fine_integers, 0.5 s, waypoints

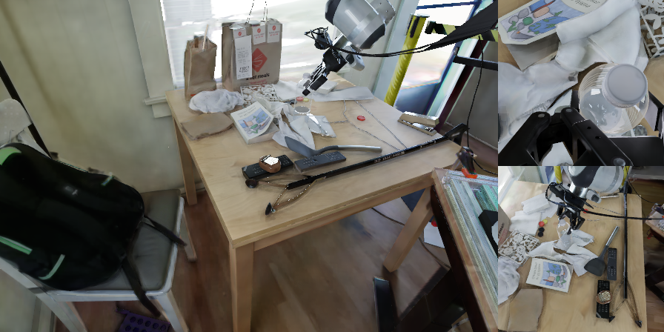R 524 514 143, -2 57 -82, 100 4 0, 62. Camera -466 484 571, 75 18 -63, 25 -97 2
52399,51375,14285,-18303,-19042,-5802,6152

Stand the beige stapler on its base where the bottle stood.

52265,51357,14577,-18326,-19111,-5764,8774
